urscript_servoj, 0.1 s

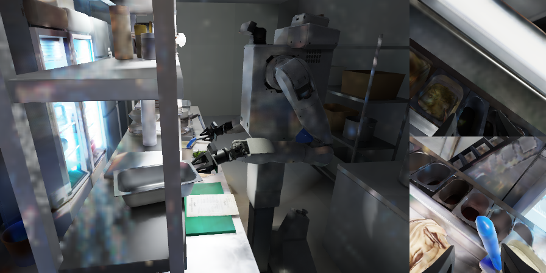R joints 47 -20 -21 109 1 25 21, 330 -404 250, 93 31 -18, 36 -81 46, 41. L joints -33 -3 6 -131 33 15 -17, 428 299 371, 94 24 -24, 33 -81 49, 35. Camera 472 1241 856, -9 -94 -34, -100 10 0
servoj([0.8283, -0.3524, -0.3730, 1.8981, 0.0106, 0.4302, 0.3639]) # right
rq_move(139) # right
servoj([-0.5706, -0.0589, 0.1069, -2.2902, 0.5846, 0.2689, -0.2979]) # left
rq_move(157) # left

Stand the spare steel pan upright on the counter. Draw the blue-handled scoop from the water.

servoj([0.7992, -0.3601, -0.4084, 1.7826, 0.0535, 0.6020, 0.3848]) # right
rq_move(137) # right
servoj([-0.5821, -0.0419, 0.0858, -2.3056, 0.6973, 0.1801, -0.3733]) # left
rq_move(158) # left
